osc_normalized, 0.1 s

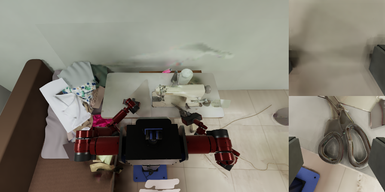R 339 -334 61, 63 24 -74, 36 -93 0, 63. L 483 156 17, 34 -8 -94, -23 -97 0, 78. Camera -173 31 1375, 48 1 -87, -1 -100 -2

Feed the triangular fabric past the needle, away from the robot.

[0.000, 0.000, 0.000, 0.000, 0.000, 0.000, -0.61, 0.052, 0.001, 0.000, 0.003, -0.020, 0.001, -0.99]
